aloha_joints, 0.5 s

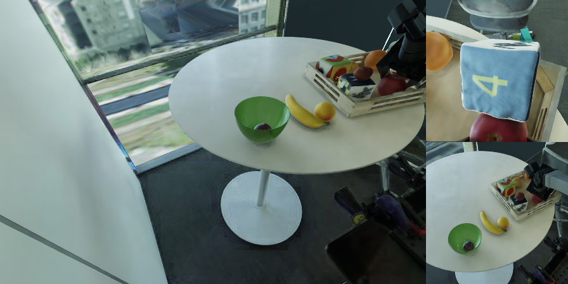R joints -17 123 103 -46 33 60, 452 -199 65, 17 -62 -76, -98 -14 -11, 67. Camera 146 542 457, 66 -24 -72, -43 -90 -9
[-0.292, 2.140, 1.795, -0.806, 0.577, 1.048, 0.91]

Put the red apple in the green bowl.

[-0.233, 2.101, 1.932, -0.976, 0.605, 1.117, 0.86]
